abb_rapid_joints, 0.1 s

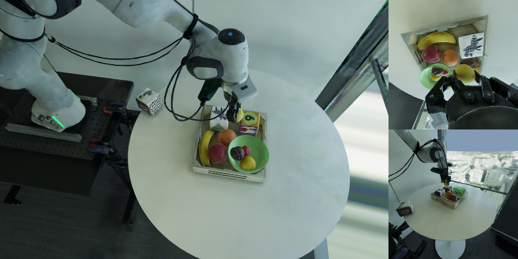R joints 11 32 -8 -101 4 144 13, 714 43 148, 19 -2 -98, 17 98 2, 56. Camera 638 -479 874, -8 51 -86, 99 17 1
MoveAbsJ [11.5,32.3,-8.4,-100.7,4.4,143.5,12.7], vmax, fine, tool0;
g_MoveTo 55.6;

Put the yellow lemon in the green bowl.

MoveAbsJ [8.0,36.4,-8.0,-93.6,4.9,142.9,7.7], vmax, fine, tool0;
g_MoveTo 15.7;
